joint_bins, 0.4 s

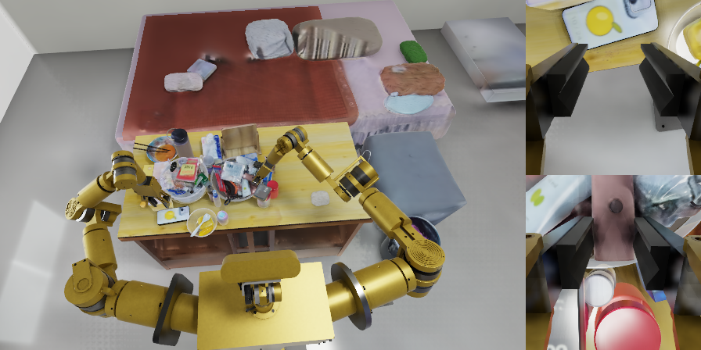R joints -19 92 57 -37 38 85 -21, 563 -9 96, 19 29 -94, 85 -53 0, 29. L joints 5 52 -35 -102 -88 122 -67, 418 396 194, 7 -1 -100, -17 -99 0, 40. Camera -166 1 1322, 52 -3 -85, -8 -100 -1

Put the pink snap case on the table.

131 128 129 127 128 132 129 62 128 128 128 128 128 128 128 114
